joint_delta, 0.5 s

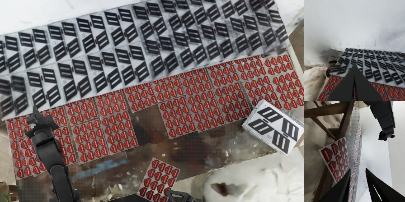R joints -1 47 67 -118 72 -3 6, 195 -35 78, 45 86 -23, 8 22 97, 36. L joints 8 -15 22 113 5 11 -46, 436 462 262, 85 49 -17, 50 -87 0, 0. Camera 178 34 1373, 28 2 -96, 8 -100 0

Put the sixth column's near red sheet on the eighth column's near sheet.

R527454507768520168406506
